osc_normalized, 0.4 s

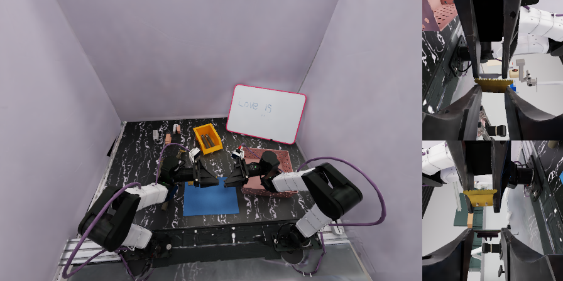R 195 -20 181, -11 99 -2, 11 0 -99, 33. L 199 29 189, 7 -100 -4, -15 -5 99, 25. Camera -124 68 826, 64 -4 -76, -5 -100 1

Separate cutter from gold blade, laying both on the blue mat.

[0.003, -0.031, 0.004, 0.002, 0.004, 0.002, 1.00, 0.002, 0.033, -0.006, 0.000, 0.001, 0.002, 0.99]
